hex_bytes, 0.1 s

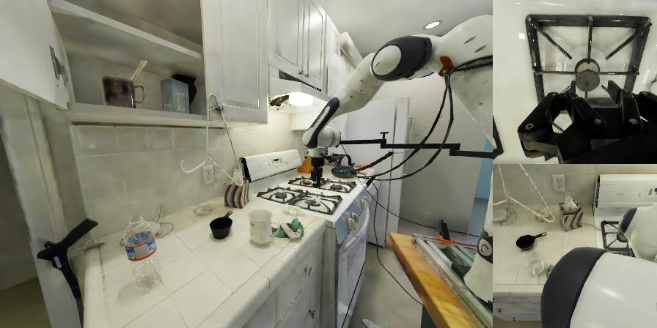R 401 276 901, 0 100 -1, -64 0 -77, 52. Camera 376, 0 15 99, 100 3 0

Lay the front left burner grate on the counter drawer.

7FD7FF85B7FF7FE808DD9
